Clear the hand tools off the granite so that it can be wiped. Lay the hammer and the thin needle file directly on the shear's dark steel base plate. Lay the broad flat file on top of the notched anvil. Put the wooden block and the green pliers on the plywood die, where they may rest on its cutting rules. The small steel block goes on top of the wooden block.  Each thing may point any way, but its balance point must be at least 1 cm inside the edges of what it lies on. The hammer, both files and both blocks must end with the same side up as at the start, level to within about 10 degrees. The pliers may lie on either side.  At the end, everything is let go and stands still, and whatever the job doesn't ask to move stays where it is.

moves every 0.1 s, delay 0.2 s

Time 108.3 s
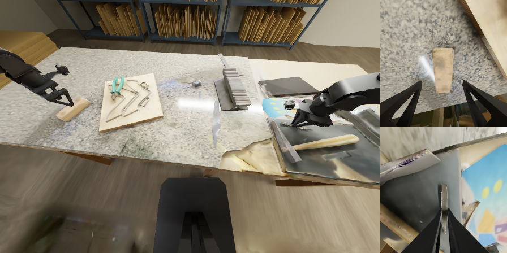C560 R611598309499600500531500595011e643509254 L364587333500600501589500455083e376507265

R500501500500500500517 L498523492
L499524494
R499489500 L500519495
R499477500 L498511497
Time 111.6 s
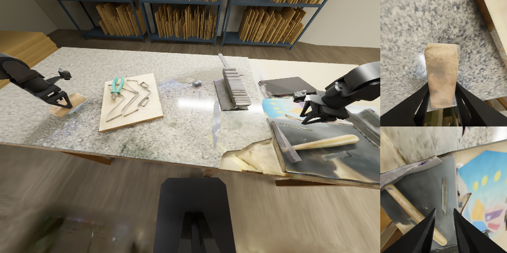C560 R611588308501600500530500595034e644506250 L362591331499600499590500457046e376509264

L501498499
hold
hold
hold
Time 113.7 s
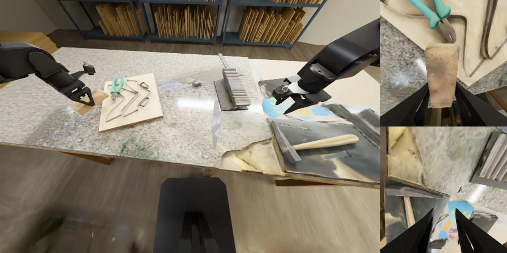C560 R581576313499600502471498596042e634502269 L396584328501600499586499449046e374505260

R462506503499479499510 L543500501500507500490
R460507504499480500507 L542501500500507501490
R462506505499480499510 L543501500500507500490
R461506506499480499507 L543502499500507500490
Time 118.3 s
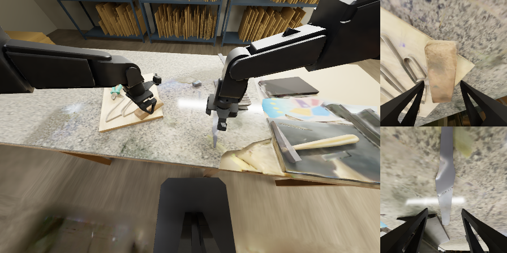C560 R530595320503599517401500517065e586503309 L452592328498600499574501432073e395507290

R500510499 L504483498
R500510499 L504482499
R500509500 L503482499
R501509500 L503483498
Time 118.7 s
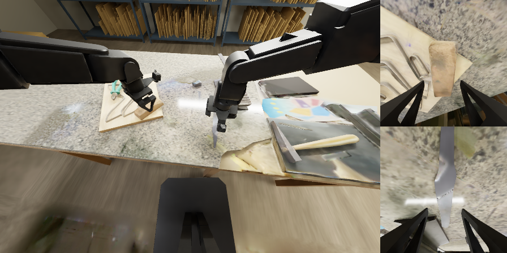C560 R530597320503599517401500516065e586505310 L452589328498600499573501432073e395505289

R501509501 L502483498
R501509501 L502484498
R501507501 L502486498
R501505501 L502489498e498491496
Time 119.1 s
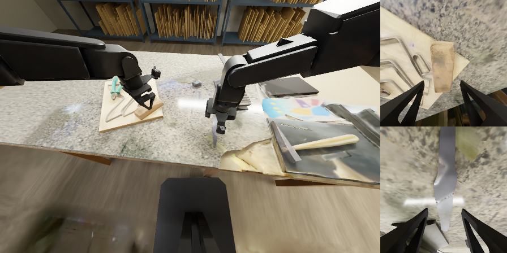C560 R530599319503599517401500516065e586506310 L452586328498600499573501432073e395504289

R501503502 L502490498e498491496
R501503502 L501492498
R501503502 L501496496
R500503501 L501496495
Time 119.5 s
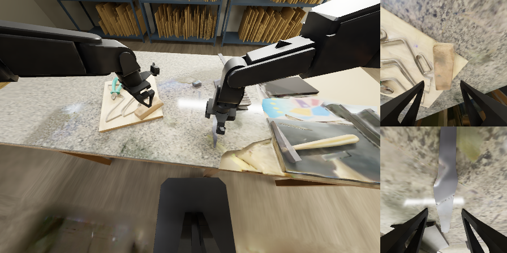C560 R530600319503599517401500516065e585507310 L452583329499600500574501433073e394502288

L500496497
L499497498
hold
hold
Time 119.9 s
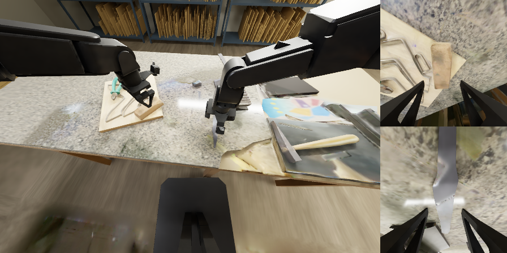C560 R530600319503599516401500517065e585507310 L453582328499600500573501432073e394501288

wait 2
R500503500
R500505500
R500505500500500500460
R500505499500500500460
R501505498500500500460
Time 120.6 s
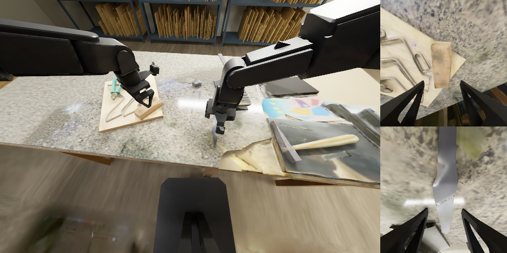C560 R530600320503599517401500517059e585507310 L453582328499600500573500432073e394501288

R501505497499500500467
R501505497499500500473
R501505497499500500473
R501505497499500499473
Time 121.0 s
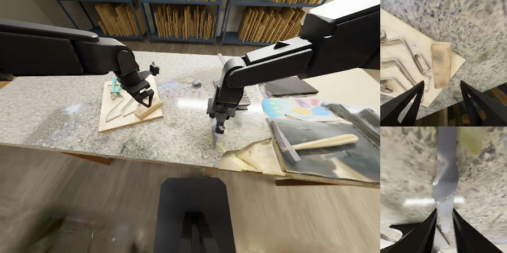C560 R530600320503598517401500517029e585508310 L452582328499600500573500432073e394501288

R501496498
R501488497
R500476498
R500467500
R500472504503499501490
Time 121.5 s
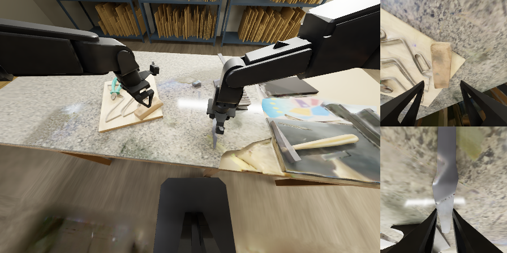C560 R530600319504599515402501517029e585507310 L452582328499600500573500432073e394501288

R499484502503499502490
R501494497
R501495496
R501495498
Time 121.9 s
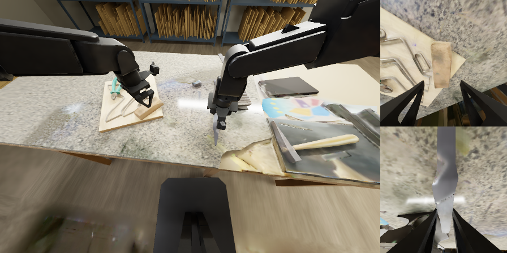C560 R530593320504598517401501517029e585502310 L452582328499600500573500432073e394501288

R501495497
R502495499
R502495501
R502497502
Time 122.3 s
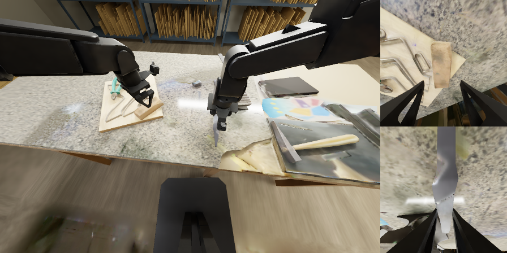C560 R529593319504599517401501516029e585502309 L452582328499600500573500432073e394501288

hold
hold
hold
R500488500 L510501508500502500500
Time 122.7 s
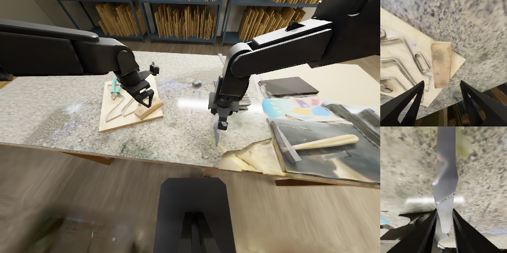C560 R530592319503598517401500516029e586501309 L452582328499600500573500432073e395501288

R500476500 L519501515500504500500
R502467508 L527501524500504500500
R504466512501499500490 L529501528500504500500
R510473519501497500490e506472489 L529500531501504500500
R512478527502496501490e505472488 L529501531501503500500
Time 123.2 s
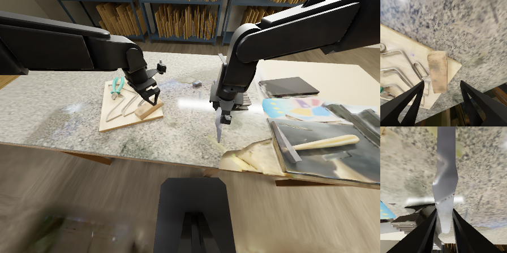C560 R530583319503599515401501516029e587494307 L459582332500600499569500427073e400500293

R520485530502496498490 L529503529500503499500
R522494530501497498490 L530505527500503499500
R523500531501498499490 L529506528500502500496
R524499536502498499490 L530506527499503500500e537504519
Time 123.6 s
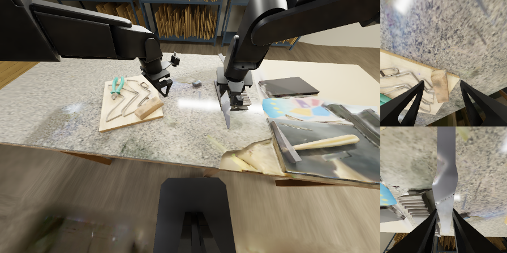C560 R534574328500599516400499507029e590484302 L470580342500600501563501422073e411500301

R526499538501499498490 L531505527499503499495e538504518
R525500539502499498490e508508500 L528505529501503501500
R525502539502499498490e512515501 L526505529500502501500
R521507535500500501490 L527507527500502500500
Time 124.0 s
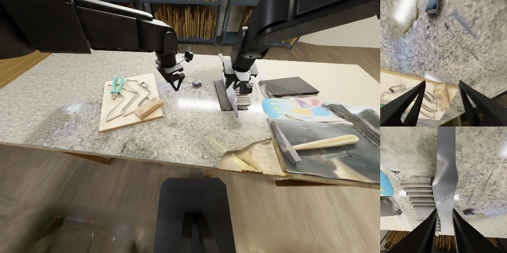C560 R541573340500599516400500499029e591481300 L482580351501600500557500418067e424501307

R522516532500498499490 L528509527500502500500
R525516534500498498490e506521506 L529509526499503500500
R521520525e509528507 L530507528500502499500
R513524515500504501490 L529507527500501499500
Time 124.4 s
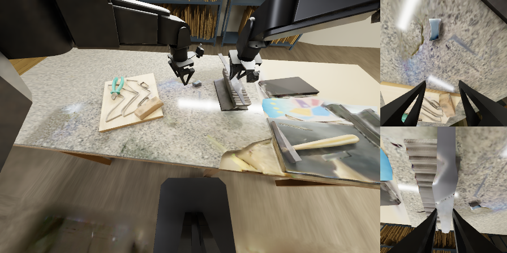C560 R547573352498598518400499493029e593483300 L491580359499600501552501414066e436502311

R506517507 L517507518e533507504
R503509505 L516508515500499499500e530508503
R502507505e506516502 L510509516501502502500
R502507504e507518502 L514507517
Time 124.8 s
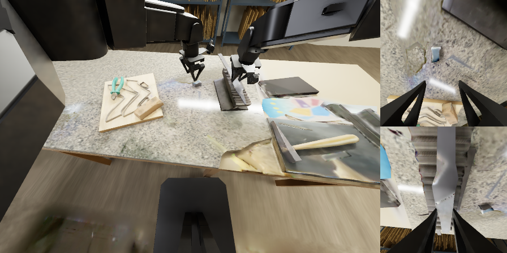C560 R552579357499599516400500494029e596491302 L502581367502600500547499412066e452505314

R501512500 L512512511499500501500
R504510500 L508516507
R503506502 L506515507
R503505502 L504515504
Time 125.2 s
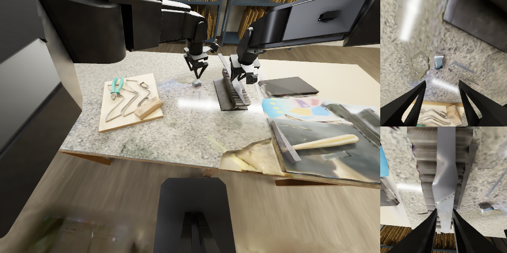C560 R551580358499598518400500493029e598495302 L507581372501600500543500410066e461507314

R504505502e504511501 L504515503
R503505502e505512500 L505516502
R502506500 L505516502
R502503500 L504514502
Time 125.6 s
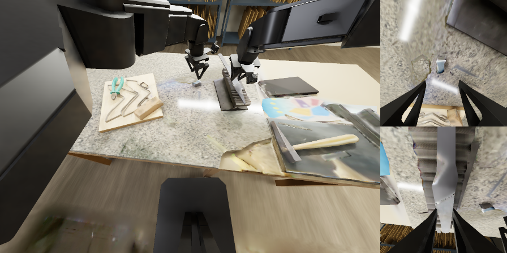C560 R551580359499598518400500493029e598496303 L508583374501600500544500410066e465510314

R502501502 L502511501
R502501501 L501510500
L500509499
L500510499
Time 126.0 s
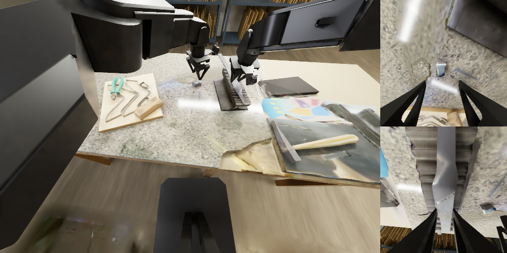C560 R552581359499598518400500494029e599497303 L509585375501600500544499410066e467512314

L501509499
L500509499
L502508498
L502504499
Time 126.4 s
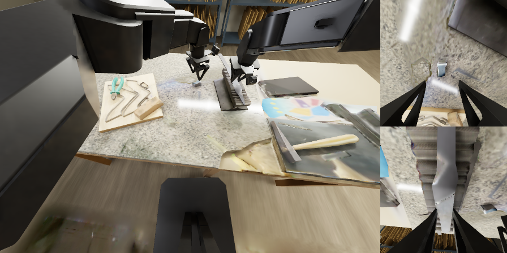C560 R552581359499598518400500494029e599498303 L509586375501600500545500410066e468512314

hold
hold
hold
hold
